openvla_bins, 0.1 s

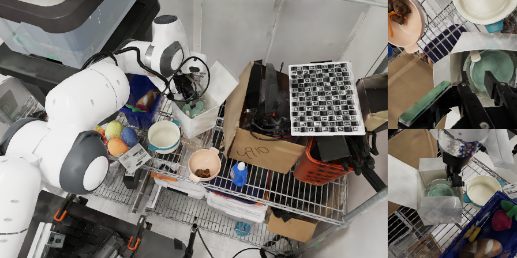R -13 -95 1094, 19 62 76, -54 -58 61, 28. Camera 1038, 1 -54 -84

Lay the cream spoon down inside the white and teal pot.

127 133 134 127 127 128 83
